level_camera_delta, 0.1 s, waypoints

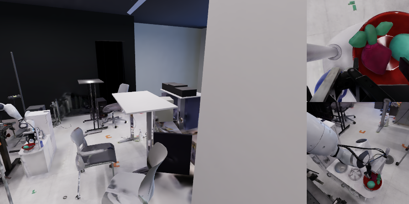R -1775 1172 2005, 11 93 -34, -96 2 -26, 69. Camera 1276, 0 26 96, 100 0 0

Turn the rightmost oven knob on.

R470460500500500502508
